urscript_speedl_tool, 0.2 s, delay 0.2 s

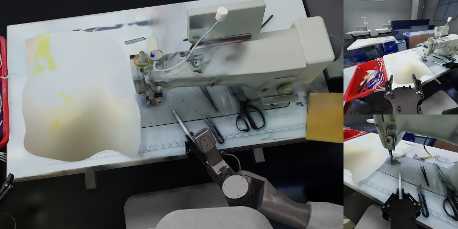R 57 1036 233, -45 56 70, 84 0 54, 8. L -419 817 90, 22 27 94, 97 1 -23, 70. Camera 1057, 0 96 28, 100 0 0

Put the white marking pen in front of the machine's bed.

speedl(in_tool([-0.015, 0.001, 0.011, 0.00, 0.00, 0.00]), a=5) # right
rq_move(255) # right
speedl(in_tool([0.000, 0.000, 0.000, 0.00, 0.00, 0.00]), a=5) # left
rq_move(0) # left
